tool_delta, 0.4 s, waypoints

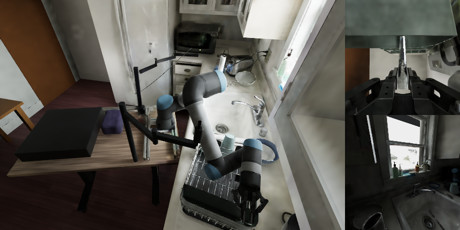R 268 671 213, -30 31 -90, 95 -2 -32, 16. Camera 877, 0 66 76, 100 0 0

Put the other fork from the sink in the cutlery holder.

R499500497500501500520
